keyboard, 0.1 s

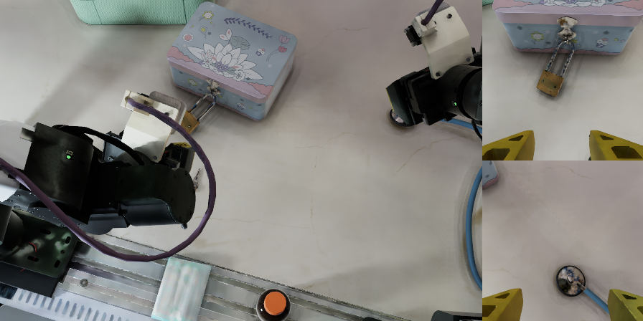R 245 559 375, -15 76 63, 90 -15 40, 53. L -97 606 303, 30 63 72, 92 0 -39, 33. Camera 701, 0 91 42, 100 0 0

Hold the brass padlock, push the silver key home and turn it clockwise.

R> a4 s1 k1 q1 l1 x1 L> d4 f6 s7 k1 j1 x2
